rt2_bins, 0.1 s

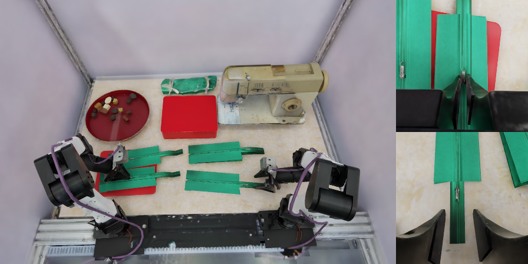R 140 -218 40, 11 88 -46, 99 -13 -1, 41. L 187 292 52, 0 -79 -61, -98 -11 15, 8. Camera -168 6 954, 51 0 -86, -4 -100 -2

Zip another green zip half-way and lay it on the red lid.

0 128 127 128 128 129 127 134 128 128 128 128 128 128 255
